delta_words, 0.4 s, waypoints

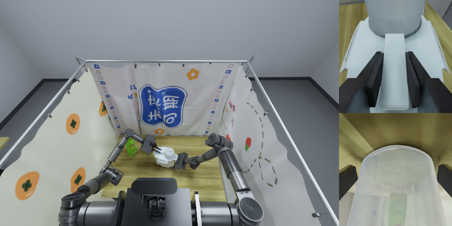R -1 1345 599, -68 71 21, -29 0 -96, 76. L -108 1171 632, 79 57 -23, -28 0 -96, 19. Camera 1369, -1 74 67, 100 2 0

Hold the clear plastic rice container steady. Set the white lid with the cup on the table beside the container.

R right 0 tipaway 0 close 12 L up 28 tipaway 0 close 15
